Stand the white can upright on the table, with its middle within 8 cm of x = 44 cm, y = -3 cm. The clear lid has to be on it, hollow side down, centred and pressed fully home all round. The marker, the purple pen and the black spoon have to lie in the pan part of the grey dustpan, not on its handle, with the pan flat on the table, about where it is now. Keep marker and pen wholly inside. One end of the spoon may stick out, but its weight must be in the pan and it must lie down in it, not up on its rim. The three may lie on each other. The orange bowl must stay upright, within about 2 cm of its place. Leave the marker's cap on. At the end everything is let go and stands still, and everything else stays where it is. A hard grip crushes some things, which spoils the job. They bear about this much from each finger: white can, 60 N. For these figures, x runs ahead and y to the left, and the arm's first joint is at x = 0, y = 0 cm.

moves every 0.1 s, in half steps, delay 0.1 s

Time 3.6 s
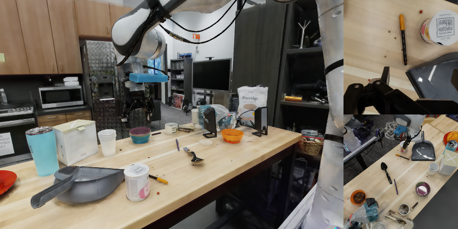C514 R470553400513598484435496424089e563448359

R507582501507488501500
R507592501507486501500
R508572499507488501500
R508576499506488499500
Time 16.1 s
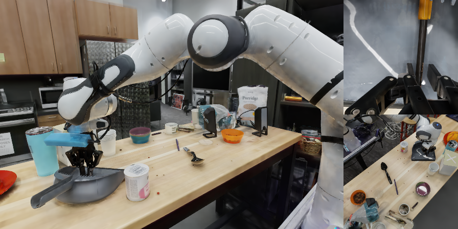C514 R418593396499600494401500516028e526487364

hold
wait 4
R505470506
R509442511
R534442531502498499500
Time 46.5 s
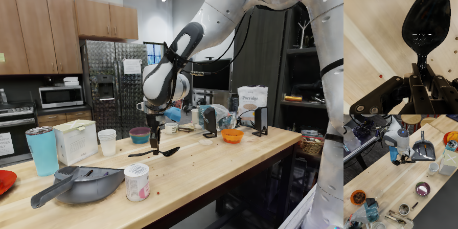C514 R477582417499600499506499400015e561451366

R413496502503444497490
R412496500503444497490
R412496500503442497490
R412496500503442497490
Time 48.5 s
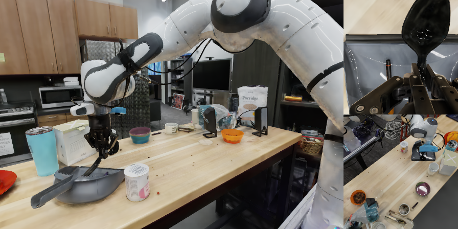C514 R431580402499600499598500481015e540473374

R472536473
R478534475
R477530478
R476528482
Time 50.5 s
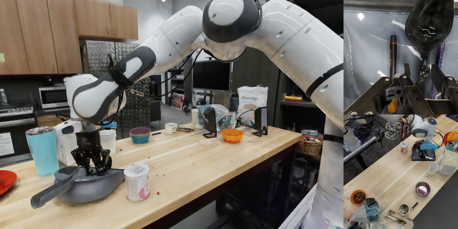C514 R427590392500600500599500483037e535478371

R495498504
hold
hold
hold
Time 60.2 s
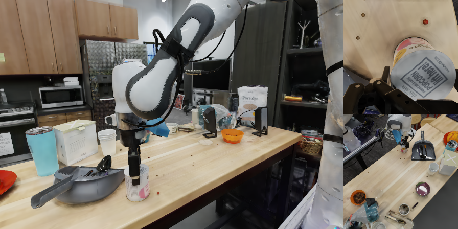C514 R469582374501600500518500402086e561447353

R499514503501502502474
R501512502501502502484
R500512500501502502487
R500512500501502502487
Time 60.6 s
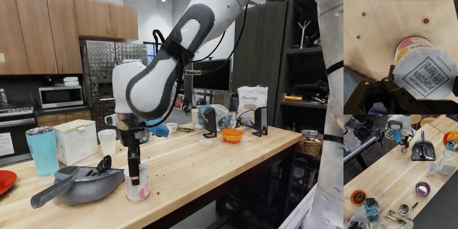C514 R469582374501600500517500401074e562446353

R500512500501502502487
R501512502
R501512502
R501512502
R501512502
R510486508
R522458514
R543450531500498500490
R565444545
R585446551497494499490
R572458538497494499490
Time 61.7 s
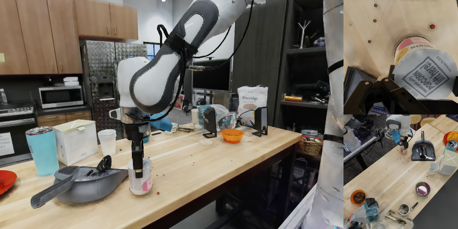C514 R473578381500600501517501401074e566445352

R576464536497494499490
R577470535497492499490
R584470541497492497490
R569474530497494499490
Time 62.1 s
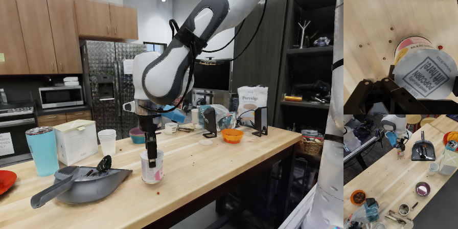C514 R483575388500600502519502402074e572442349

R570476532496494500490
R572478533496492500490
R581480542496492500490
R565480532496494500490
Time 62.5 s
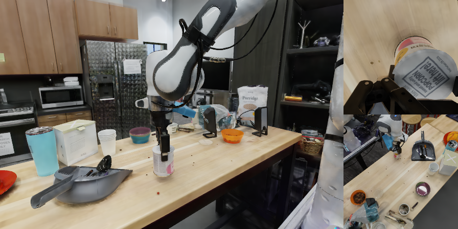C514 R492574395501600502522501402074e576441348

R568482533496494500490
R568482533496492502490
R577484540496492502490
R562484529496494502490
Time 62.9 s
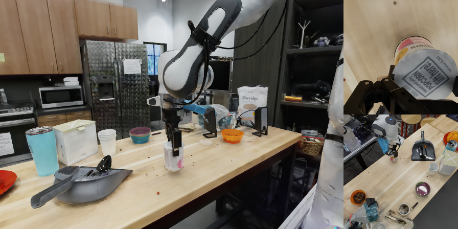C514 R501573403501600502524501403074e579440347

R561484534496494502490
R562484535496492502490
R570486543497492503490
R556486532497494503490
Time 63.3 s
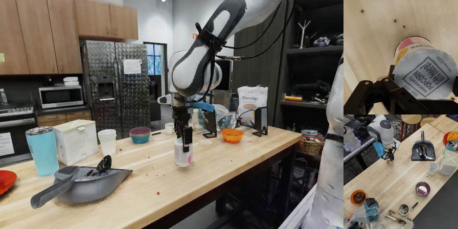C514 R510573410502600502526501403074e582439347

R559488533497494503490
R560488536497492503490
R569490546497492503490
R553490535497492503490
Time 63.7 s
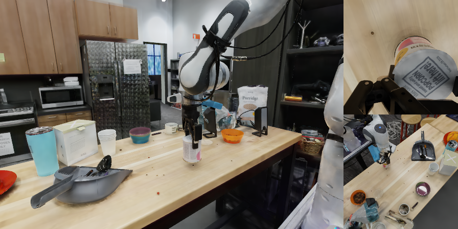C514 R520574417502600501528500404074e584439347

R556494536498492505490
R554496537498492505490
R557498538498492505490
R550498537498494505490
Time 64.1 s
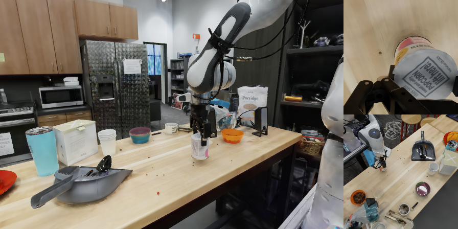C514 R529574423503600500530500405074e585439349

R534510526500494504490
R518520516500494504490
R509528509500494504490
R505530506500496504490
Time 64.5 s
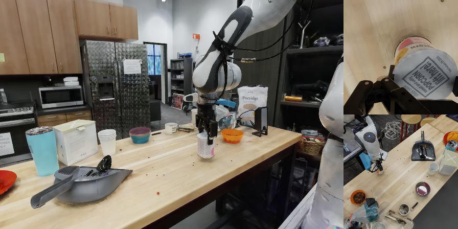C514 R534576426502600501532500405074e586439350

R503524507
R501518506
R499512507
R498508505
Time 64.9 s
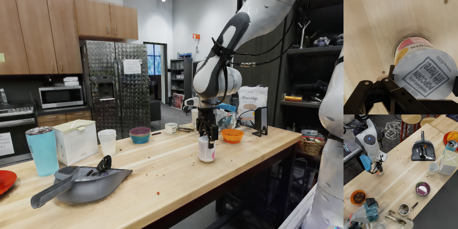C514 R534580427502600501532500405074e584440352

R498508505
R500508504
R500508504
R499508503
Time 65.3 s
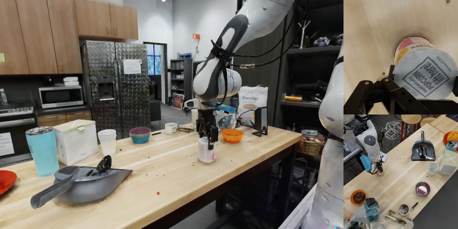C514 R534581427502600501532500405074e583440354

R499506503
R499506503
R499506503
R499504503497496503515
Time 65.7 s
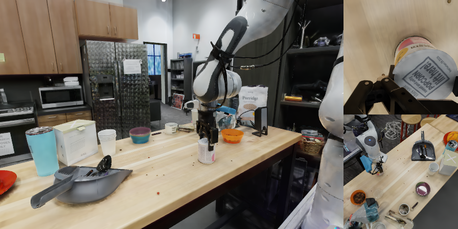C514 R534582427502600501532500405074e583440354

R499502503497496503515
R499502503497498503515
R497502503498498505508
R497502503
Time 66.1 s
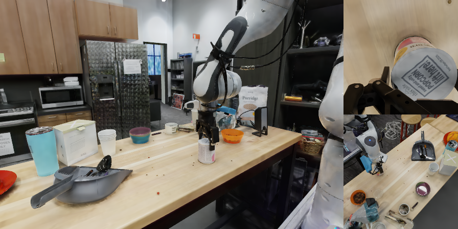C514 R534583427502600500533500406089e583440354

R498502505
hold
hold
hold
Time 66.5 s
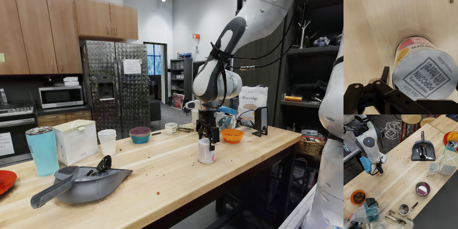C514 R534583427500600500534500406089e583440355

hold
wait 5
R499464498
R500428496
R487422519505498487500
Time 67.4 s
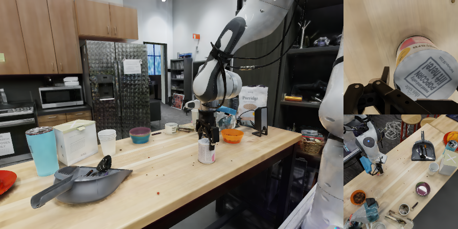C514 R534581428499600500534501406089e583440354

R479422540508496474500
R477442546509498472500
R469466558510498465500
R465488569512498459500
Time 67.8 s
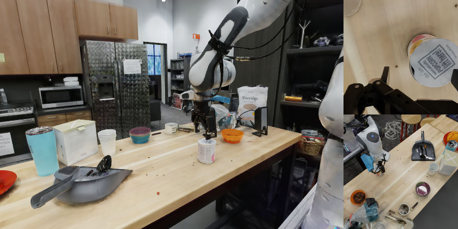C514 R530571434508600505537502407089e583440354

R465502569510500460500
R456508577512500459500
R455508584514498458500
R459504580515498460500
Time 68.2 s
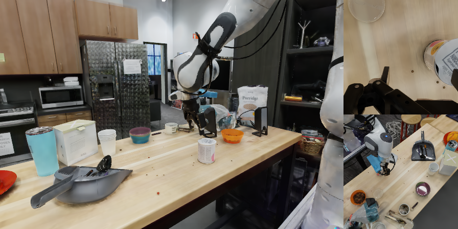C514 R525571444525596511540501408089e576444361

R458504587518500457500
R460502591519500454500
R467502581519500460500
R494516579522500457500
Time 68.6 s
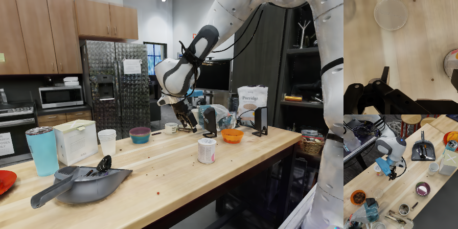C514 R519571455541589518543499410089e566451370

R525528579525498453500
R532522560522500461500
R544528553523500463500
R555528548525498462500
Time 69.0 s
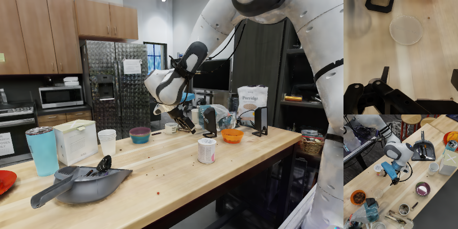C514 R522577463555579526545498411089e558458376

R557522544525498462500
R564528544525498462500
R562526544525498462500
R559524543525496464500
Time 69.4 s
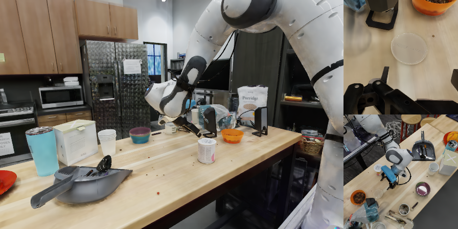C514 R533584469567566534547497412089e553464380

R540512535523498472500
R522514525519498478500
R511512519517500484500
R507512516514500487500
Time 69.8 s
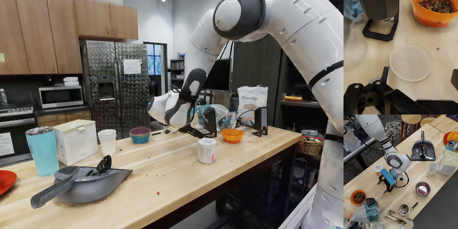C514 R537589471572559537548497412089e550469382

R507512516515500489500
R507508516513500490500
R505502515514500492500
R502500514514500492500
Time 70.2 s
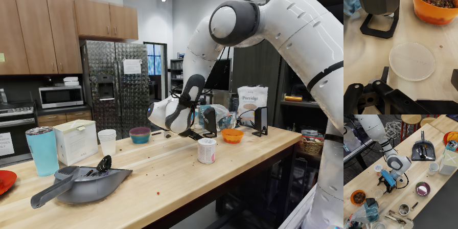C514 R539593472573557537547496412089e548472383

R500500513513500494500
R499498512513498494500
R499498512513498494500
R499498512513498494500
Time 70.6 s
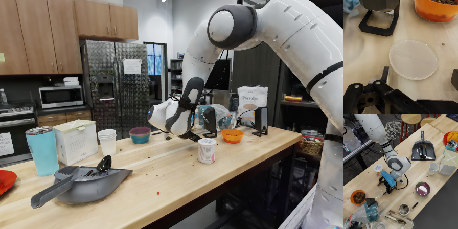C514 R539595472574556537547496412089e547473384

R497494512511498495500
R497492512511498495500
R497488512511498495500
R497488512511500495500
